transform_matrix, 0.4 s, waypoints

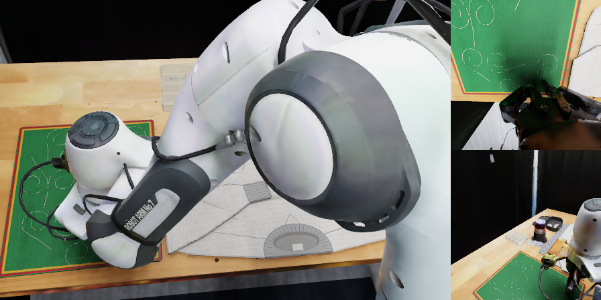R 373 331 23, 0 0 -100, 8 -100 0, 20. Camera -8 214 856, 57 -10 -81, -6 -100 8
matrix: 0.997 0.076 -0.002 0.373 0.076 -0.997 0.000 0.331 -0.002 0.000 -1.000 0.023; gripper: 0.020

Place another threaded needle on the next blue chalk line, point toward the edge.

matrix: 0.997 0.076 -0.003 0.373 0.076 -0.997 0.000 0.333 -0.003 0.000 -1.000 0.015; gripper: 0.021
